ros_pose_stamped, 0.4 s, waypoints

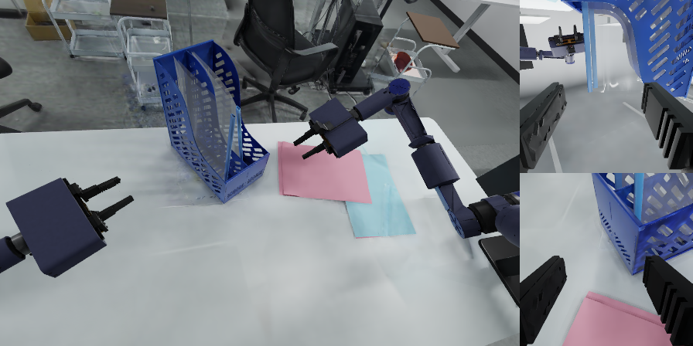R 628 -348 164, -12 82 -56, 99 7 -11, 44. L 562 94 205, 43 -90 -1, 90 43 0, 44. Base. Head -20 60. Camera 291 -23 671, 46 -30 -83, -29 -94 18
right_pose: {position: {x: 0.6280, y: -0.3477, z: 0.1638}, orientation: {x: -0.620, y: -0.629, z: -0.284, w: 0.373}}
right_gripper: {position: 0.0437}
left_pose: {position: {x: 0.5619, y: 0.0941, z: 0.2052}, orientation: {x: 0.379, y: 0.600, z: -0.374, w: 0.597}}
left_gripper: {position: 0.0436}
base: {forward: 0.0000, left: 0.0000, turn_left: 0.000}
head: {pan: -0.346, tilt: 1.046}

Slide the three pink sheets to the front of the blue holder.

right_pose: {position: {x: 0.5879, y: -0.3871, z: 0.1236}, orientation: {x: -0.724, y: -0.634, z: -0.165, w: 0.215}}
right_gripper: {position: 0.0439}
left_pose: {position: {x: 0.5517, y: 0.1563, z: 0.2042}, orientation: {x: 0.378, y: 0.602, z: -0.373, w: 0.596}}
head: {pan: -0.343, tilt: 1.046}
